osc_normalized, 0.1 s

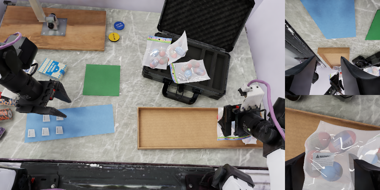R 203 -352 90, 64 12 -76, 21 -98 2, 65. L 220 193 129, -10 -28 -95, 99 -16 -6, 46. Camera 13 4 707, 41 -9 -91, 0 -100 9

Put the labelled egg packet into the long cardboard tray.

[-0.005, -0.038, -0.039, 0.001, 0.007, -0.030, -0.35, -0.008, 0.052, -0.015, 0.032, -0.013, 0.030, -0.07]
